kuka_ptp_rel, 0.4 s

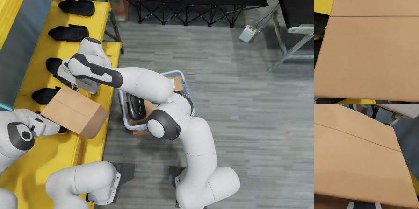R joints 22 53 42 -67 14 113 -75, 415 393 315, -54 48 -70, 36 88 32, 0. L joints 15 -48 39 -165 14 131 104, 242 482 322, 30 -13 -95, -37 -93 1, 70. Camera 72 -49 1120, 33 2 -94, 6 -100 0

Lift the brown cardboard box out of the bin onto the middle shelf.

R: PTP_REL {A1 1.96, A2 -0.25, A3 2.99, A4 -3.08, A5 0.70, A6 6.48, A7 -4.48}
L: PTP_REL {A1 7.61, A2 -4.99, A3 2.80, A4 0.14, A5 2.61, A6 -5.16, A7 3.23}
L: GRIP(70.2)
